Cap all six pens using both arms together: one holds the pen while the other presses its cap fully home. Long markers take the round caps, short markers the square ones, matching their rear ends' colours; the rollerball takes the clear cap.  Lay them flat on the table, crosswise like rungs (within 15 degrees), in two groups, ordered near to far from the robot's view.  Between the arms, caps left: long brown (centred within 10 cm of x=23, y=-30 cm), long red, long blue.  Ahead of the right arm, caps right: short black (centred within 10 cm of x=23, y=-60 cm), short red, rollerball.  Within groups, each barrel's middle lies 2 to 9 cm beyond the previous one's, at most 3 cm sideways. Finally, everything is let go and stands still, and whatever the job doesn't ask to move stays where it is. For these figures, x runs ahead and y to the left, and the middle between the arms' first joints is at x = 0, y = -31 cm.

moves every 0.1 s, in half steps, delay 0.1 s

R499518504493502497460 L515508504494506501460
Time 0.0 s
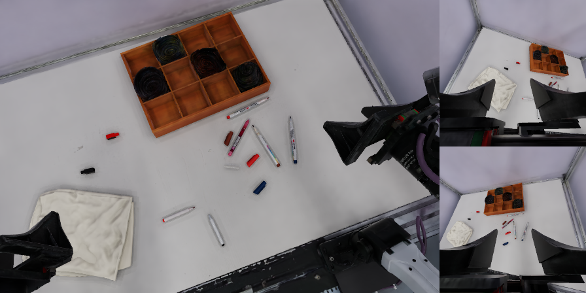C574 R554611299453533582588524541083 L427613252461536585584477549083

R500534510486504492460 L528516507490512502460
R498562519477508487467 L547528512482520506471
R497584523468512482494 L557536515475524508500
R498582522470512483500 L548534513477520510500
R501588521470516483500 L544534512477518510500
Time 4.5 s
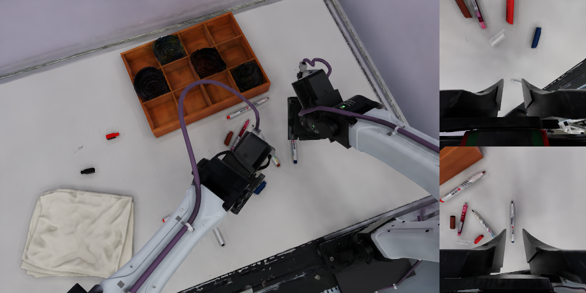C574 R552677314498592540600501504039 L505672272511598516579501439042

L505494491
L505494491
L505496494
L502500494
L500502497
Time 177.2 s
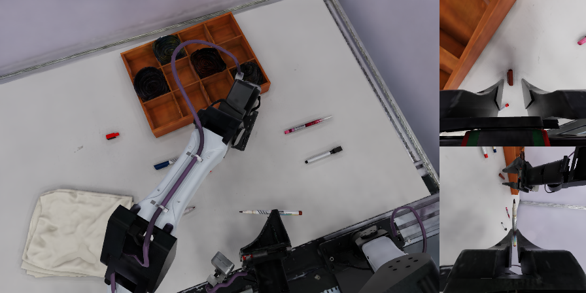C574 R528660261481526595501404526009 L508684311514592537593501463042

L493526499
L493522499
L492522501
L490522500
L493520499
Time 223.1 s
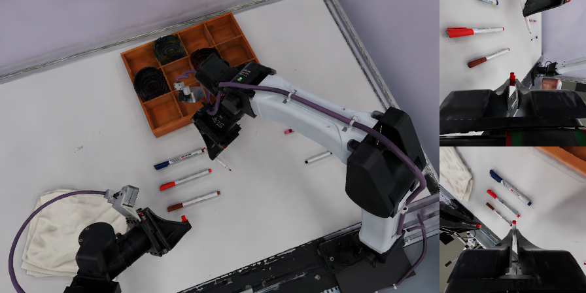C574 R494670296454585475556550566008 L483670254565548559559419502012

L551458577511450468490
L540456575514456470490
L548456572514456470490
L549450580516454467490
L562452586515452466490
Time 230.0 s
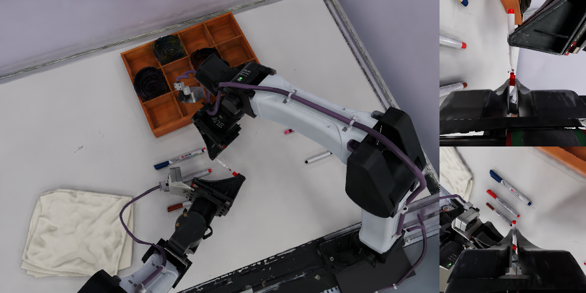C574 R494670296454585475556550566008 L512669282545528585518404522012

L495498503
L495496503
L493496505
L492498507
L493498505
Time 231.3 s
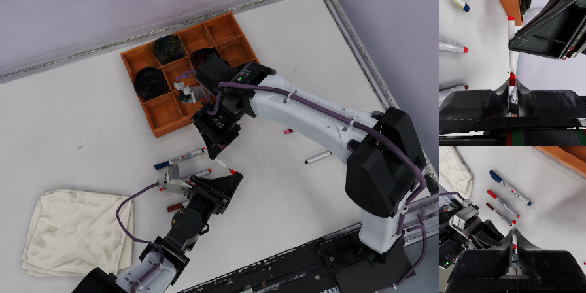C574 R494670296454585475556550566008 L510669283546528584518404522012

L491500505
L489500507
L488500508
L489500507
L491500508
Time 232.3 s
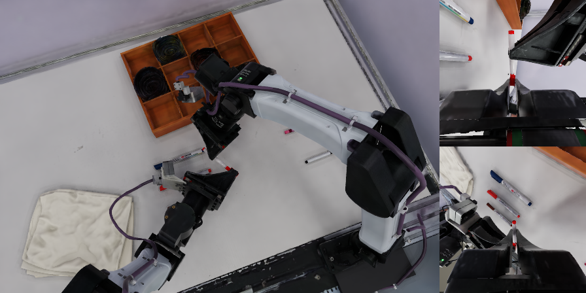C574 R494670296453585475556551566008 L507669285546528584518404522012

R509502492495500496493 L487500510502494501490
R511504493497500495493 L487500510502494501490
R511504493497500495493 L487500510502494501490
R509504492497500495493 L487500510502494501490
R509504492497500495493 L490500510502494501490
R509504495 L490500510
R508504493 L490500510
R509502495 L491498508
R508502493 L491498508
R509502495 L491498508
R508502493 L491498508
R508502493 L492498507
R508502493 L492498507
R509502495 L492498507
R509502495 L492500507
R508502493 L492498507
R508502493 L492498507
R508502493 L492498507
R507502495 L493500505
R507502495 L493498505
R507502495 L493498505
R507502495 L493500505
R507502495 L493500505
R507502495 L495498506
R507502495 L493500505
R507502495 L493500505
R507502495 L493500505
R514504486493500492493 L484498513502492501490
R522506476489500488493 L473498522503486502490
R529506470486500486493 L464498525503482502490
R537508463484500482493 L459496529503480502490
R538508462482500481493 L458496530503478502490
R540508460482500481493 L457496532505478504490
R540508460482500481493 L457496532505478504490
R540508460482500481493 L457496532505478504490
R529508470486500486493 L468498523503484502490
R522506479490500490493 L476498517502488501490
R518506481492500491493 L479498517502490501490
R514504486492500494493 L483498512502492501490
R510502490495500496493 L488500508502494501490
R507502495497500498493 L493500505500496500490
R501500498500500500493 L496500502500500500490
R500500500 L499500502
R495498503502500501493 L501500498500502500490
R492498507502500504493 L505500497500504500490
R492498507 L505500497
R495498506 L507502495
R493498505 L507500495
R493498505 L505500497
R492498504 L505500497
R492498504 L505500494
R492498504 L507500495
R492498504 L504502495
R493498505 L504500495
R495498503 L505500497
R495500503 L505502494
R493500502 L507502495
R493500502 L505502494
R494500501 L504502495
R495500503 L505502497
R495500503 L504502495
R496500502 L504502495
R494500501 L504502495
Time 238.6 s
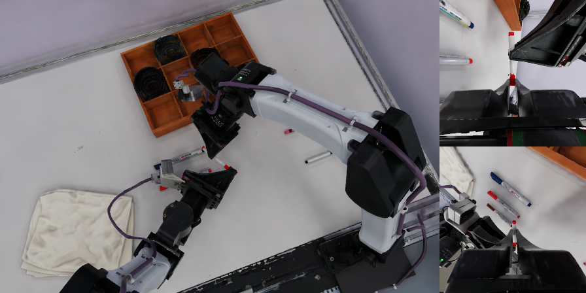C574 R494670297453585475556550566008 L507669286546528584519404521011

R496500502 L504502495
R496500502 L504502495
R514504486493500492493 L483500512502492501490
R530508465484500485493 L462496528503480502490
R541508456481500479493 L453496534505476504490
R551510449476500476493 L442496541505470504490
R554510446474500474493 L441494542505468504490
R558510444474500472493 L438494542506468505490
R556510443474500472493 L439494541505468504490
R558510444474500472493 L439494541505468504490
R545508457479500478493 L454496532505476504490
R533508468485500483493 L464496525503482502490
R530506473486500486493 L471496520503484502490
R522504479490500490493 L479498517502488501490
R517504485493500492493 L483498512502492501490
R512502489495500493493 L488498508502494501490
R508502493498500496493 L492498507500496500490
R504500498498500499493 L498500503500498500490
R502500501 L499500502500500500490
R499498504502500501493 L503500500500502500490
R495498506503500502493 L505500497498504499490
R495498506 L505500497
R495498506 L505500497
R495498506 L505500497
R495498506 L505500497
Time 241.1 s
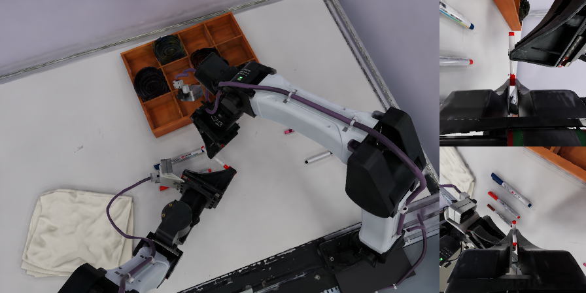C574 R493670297453585476555550566008 L506669286546528584519404521011

R496498505 L505500497
R496498505 L505500497
R496498505 L505500497
R496498505 L505500497
R496498505 L505500497
R496498505 L505500497
R496498505 L505500497
R496498505 L505500497
R498498503 L505500497
R498498503 L504500498
R498498503 L502500497
R498498503 L502500497
R498498503 L502500497
L502500497
L502500497
L502500497
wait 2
R499500502 L501500498500500500524
L500500500500500500524
L500500500500500500522
R498500499
L495492481
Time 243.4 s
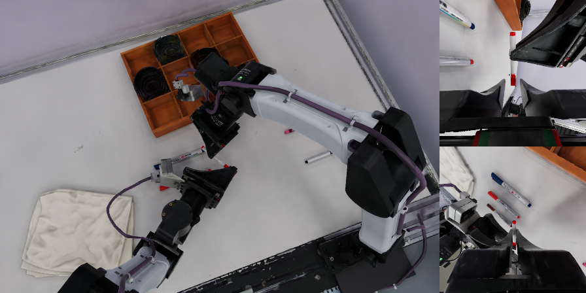C574 R494670297453585476555550567008 L506669286546529584520404522034

L490488458
R516498502503494500493 L485484445
R530498504507488498493 L486486440
R559498506514474498493 L489480443
R585498506519464495493 L488478442
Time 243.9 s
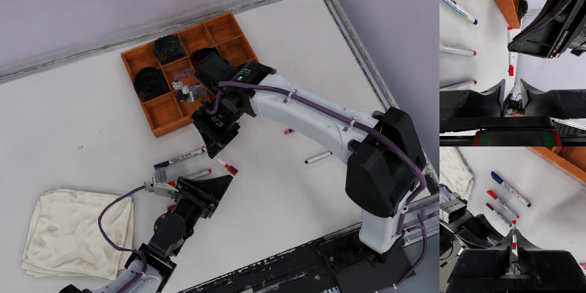C574 R494670297453585475552549570008 L504666279547528584519404521034

R606496508522458495493 L483472448
R612486507527452496493 L481470457
R610484506530450498493 L478478460496498505500
R610486503530448498493 L478488457492500507500
R610494503528446497493 L478498454489500507500
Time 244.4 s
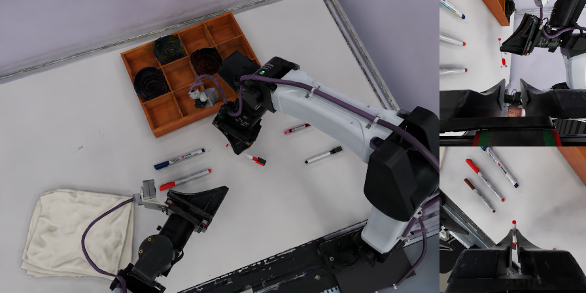C574 R511671300461589477535538586008 L501654272547522585516403516034

R610498506527446496493 L476504453488500508500
R580498502521460496493 L485520465487500510500
R581502501521460496493 L483526463487500510500
R584502501521458496493 L482526462486500512500
R568500498517466498493 L485528465487500510500
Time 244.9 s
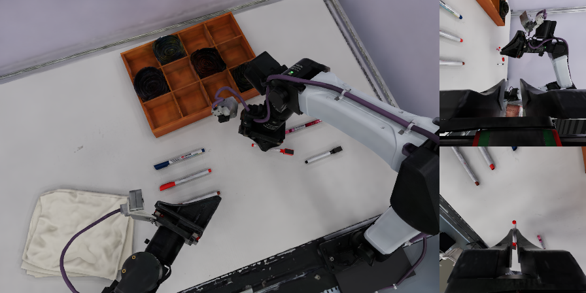C574 R527672301469593480512525596008 L497648266547522586516403516034

R575502506520464498493 L483518463489500507500
R579506507522460497493 L482524462488500508500
R567506500517468498493 L485536468487502510500
R573508507520464498493 L487532472488500508500
R574508513524460499493 L490536474488500508500
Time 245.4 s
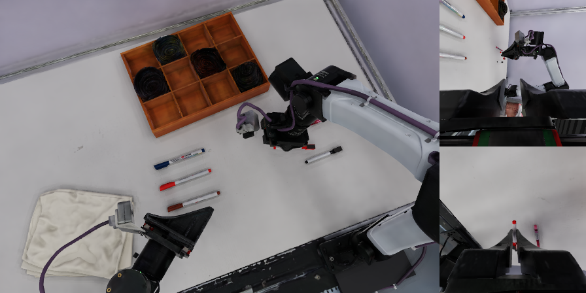C574 R540674302474595483493516599008 L494643261547521586515402515034

R562510506520466498493 L492542478487500510500
R565512506520466498493 L495538483489502507500
R557514509520466498493 L500538490489502507500
R553516507517470498493 L501540493489502507500
R542522505514480498493 L501536493491502508500
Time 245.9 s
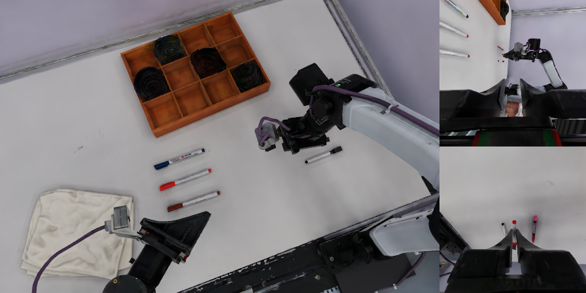C574 R552677303478597488475506597008 L492644259547523586516403517034

R522526505510484500493 L501534493492500507500
R512524502507490501493 L502530494493500505500
R507524501504494501493 L501520496
R508524499 L501508498
R508528496 L499496502
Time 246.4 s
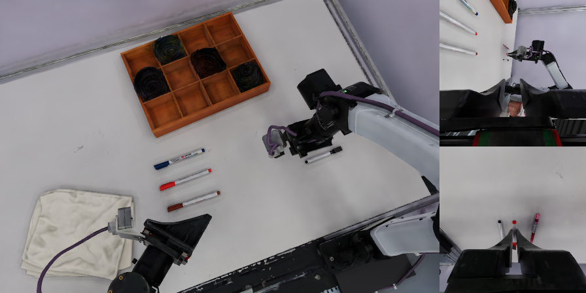C574 R555681305478597491467501594008 L492649258546528584519404521034

R509526492 L500494503
R509528492 L500494503
R509530489 L502494501
R510530488 L502494501
R511528486 L502494501
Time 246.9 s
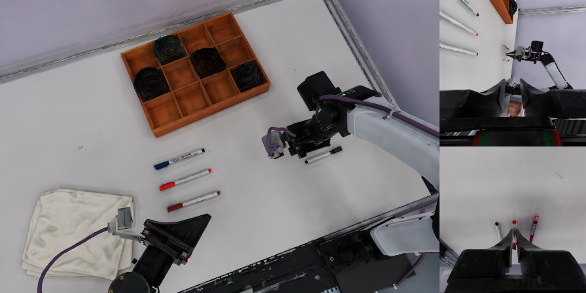C574 R554683306477597493466499594008 L492649258546528584520404521034

R510526488 L500494503
R510522488 L499496502
R511520486495502496493
R511518486495502496493
R512518484495502496493
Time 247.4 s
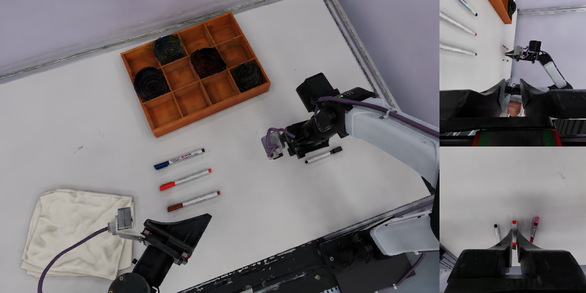C574 R554685306477597494466498594008 L492649258546527584519404521034

R510512488
R506508492
R502504497
R502504497
R502502497
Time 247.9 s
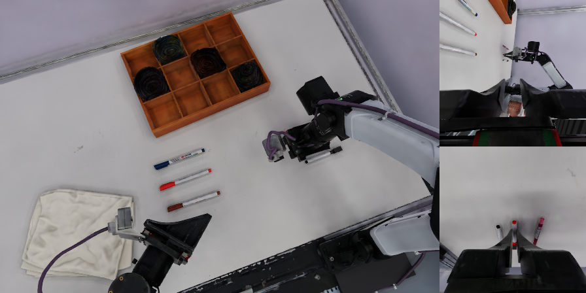C574 R556687305479597493466500594008 L492648258546527584519404521034

R501502496
R501502496
R501502496
R501502496
R501502496
R501502496
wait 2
R500500497497500500514
R500502497497500500511
R498500499497500500510
R496496502
R496496502
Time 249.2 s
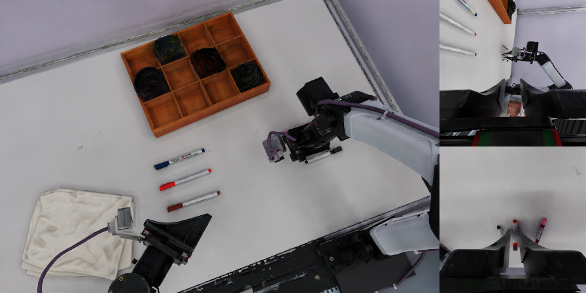C574 R556687304479597492467501594019 L492648258546527584519404521034

R496496502
R498496503
R496496502
R496482502
R496468502
R496442502
R496418505
R492394514506500505500
R492382514509500505500
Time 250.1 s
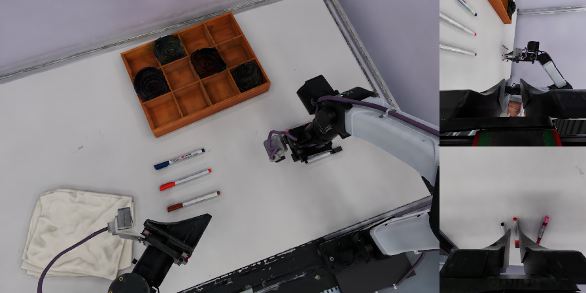C574 R557684303481597488467505594019 L492648258546527584519404521034

R494392508509500505500
R496408502505498504500
R497436498
R497452498
R494462501505500504500
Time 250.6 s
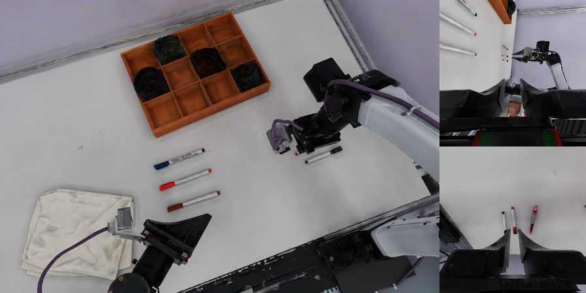C574 R556672304480597489467504594019 L492648258546527584519404521034

R492464507508500506500
R491464511511498506500
R490464512511498506500
R491468511511498506500
R491478508506500505500
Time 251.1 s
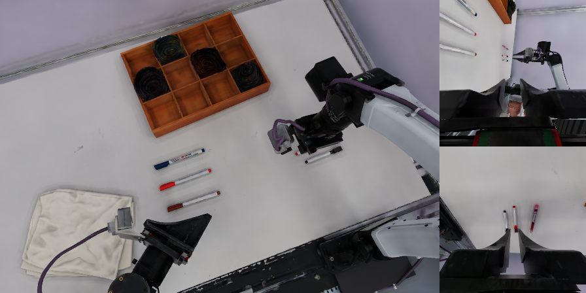C574 R556669304480597490467503594019 L492648258546527584519404521034

R496492502
hold
R498504499
R498504499
hold
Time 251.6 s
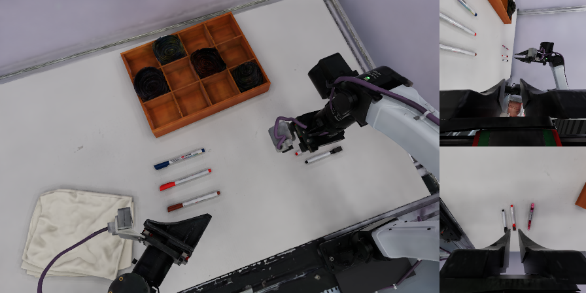C574 R556666304478597492467500594019 L492648258546527584519404521034

hold
hold
hold
hold
hold
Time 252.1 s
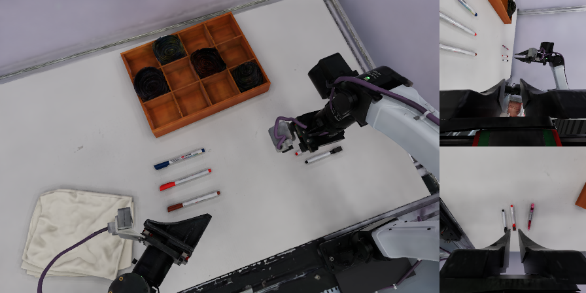C574 R556666304478597492467500594019 L492648258546527584519404521034

hold
hold
hold
hold
hold
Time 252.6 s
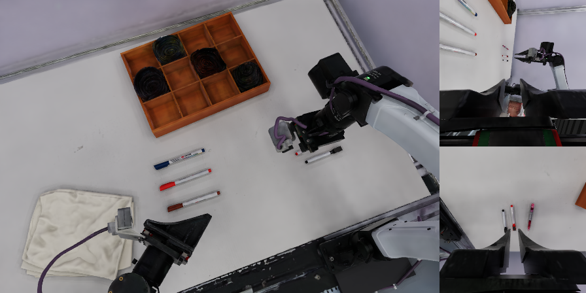C574 R556666304478597492467500594019 L492648258546527584519404521034

done
